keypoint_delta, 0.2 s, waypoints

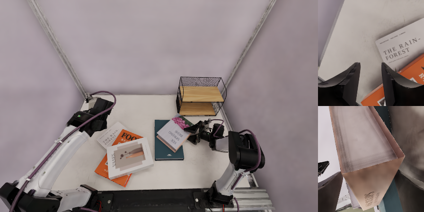R 205 774 426, -78 28 55, 22 96 -18, 81. L -306 591 359, -51 65 56, 85 28 45, 36. Camera 836, 3 77 64, 100 -3 0

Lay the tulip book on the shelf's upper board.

R501497503497495498500503499 L500500500505502503497500499
